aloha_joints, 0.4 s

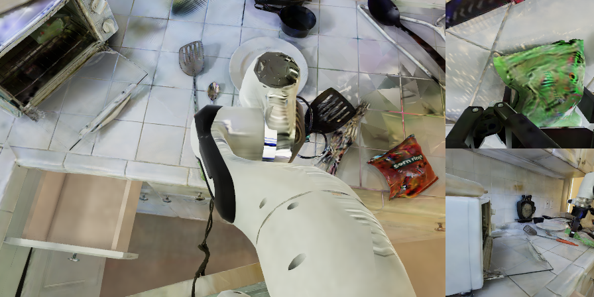R joints 42 -15 -68 -143 -17 146 -17, 456 -197 11, 17 1 -99, -8 100 -1, 71. Camera 150 -62 755, 33 -8 -94, -23 -97 0
[0.726, -0.266, -1.181, -2.498, -0.289, 2.548, -0.293, 0.82]

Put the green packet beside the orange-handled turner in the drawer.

[0.578, -0.401, -0.977, -2.474, -0.374, 2.382, -0.178, 0.36]
